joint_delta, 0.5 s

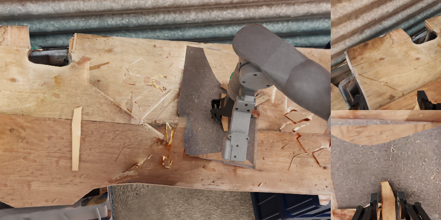R joints 99 35 -125 -74 -9 -42 54, 474 -229 19, -2 -2 -100, 15 99 -2, 26. L joints 2 53 -30 -104 -24 58 -55, 467 411 197, 74 -36 -57, -43 -90 1, 72. Camera 150 -2 845, 38 -10 -92, -4 -99 10

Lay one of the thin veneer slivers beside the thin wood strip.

R493496500505493502494501
